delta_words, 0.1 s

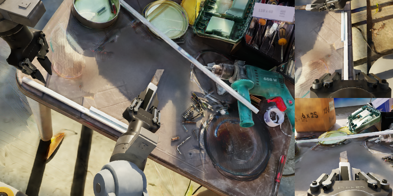R 237 813 328, 33 41 85, 91 9 -40, 27. L -24 756 320, 40 90 -18, -41 0 -91, 24. Camera 853, 25 90 35, 96 -27 0

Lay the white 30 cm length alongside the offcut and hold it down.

R right 10 down 18 away 12 tipnear 2 tipright 5 close 27 L tipaway 0 close 1
